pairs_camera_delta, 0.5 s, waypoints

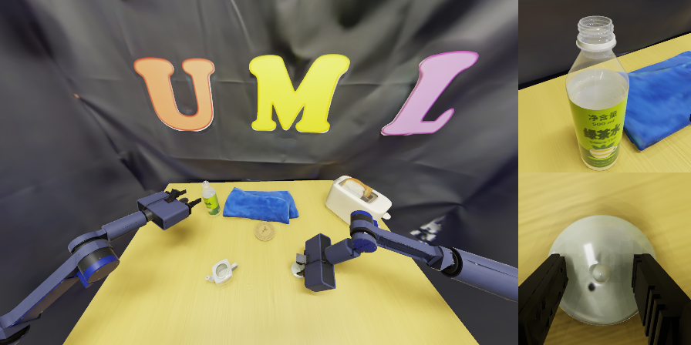R 155 359 545, -36 66 66, 26 -61 75, 30. L -275 97 582, 47 -25 85, 86 32 -39, 81. Base. Camera 651, 0 -78 -63

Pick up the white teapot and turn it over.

R: position x=+29 y=-16 z=-22 rotation rx=-0.3 ry=+0.1 rz=-0.4 grip=+32 | L: position x=+0 y=+0 z=+0 rotation rx=+0.1 ry=-0.1 rz=+0.0 grip=+1 | base forward=+0 left=+0 turn_left=+0.1
